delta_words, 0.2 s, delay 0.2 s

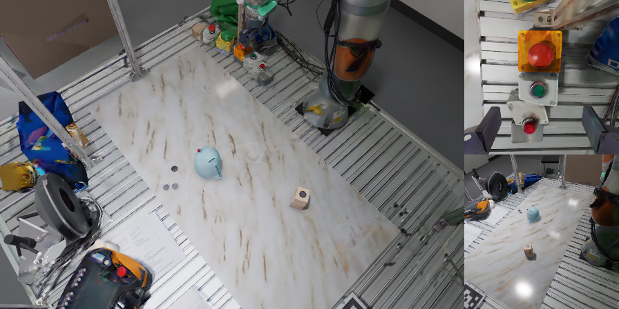R 110 974 1049, 2 99 12, 70 -10 71, 87. Camera 1121, 2 89 45, 100 -2 0

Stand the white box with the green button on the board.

R right 5 down 60 away 3 tipnear 5 cw 1 open 1
